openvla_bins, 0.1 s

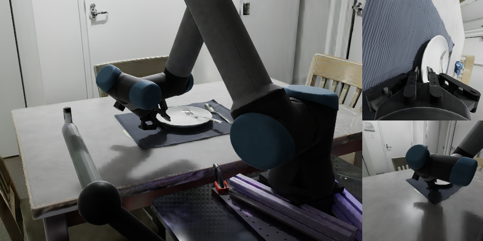R -58 3 1299, 52 43 74, 47 -86 18, 21. Camera 504, 0 -93 -36

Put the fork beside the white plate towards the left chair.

123 121 119 126 127 128 64
